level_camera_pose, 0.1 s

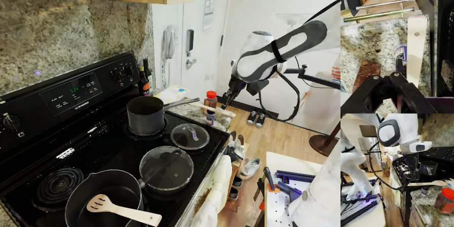R 269 479 763, -16 97 16, -69 0 -73, 52. Camera 652, 0 57 82, 100 0 0
R567620441484597516431500427052

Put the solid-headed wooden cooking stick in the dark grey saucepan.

R565627444482597515434499425052
